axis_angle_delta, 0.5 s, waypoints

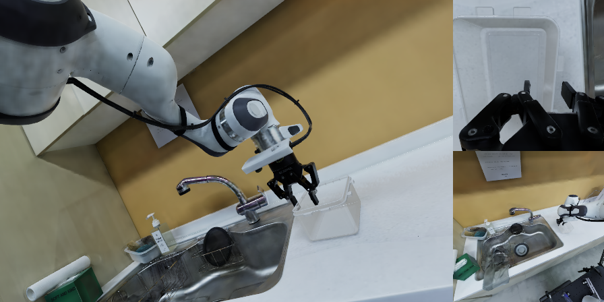R 644 -193 65, -1 -4 -100, 26 97 -4, 50. Camera 45 -293 260, 93 36 4, 34 -82 -45

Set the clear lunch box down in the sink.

position: -0.1 0.0 -0.1; rotation: 0.36 0.93 0.04 0.1; gripper: 0.7
